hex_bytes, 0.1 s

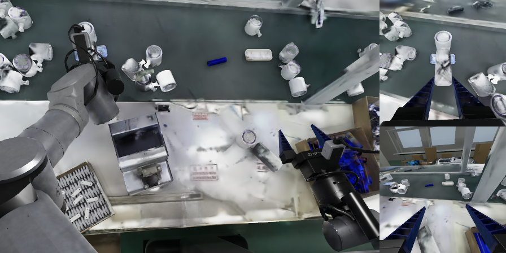R 416 682 215, -20 29 94, 98 1 21, 103. L -184 761 417, -21 70 68, 96 0 29, 45. Camera 824, 14 95 29, 99 -15 0

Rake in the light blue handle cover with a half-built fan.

80080080080080080000081080580D800800800FF2
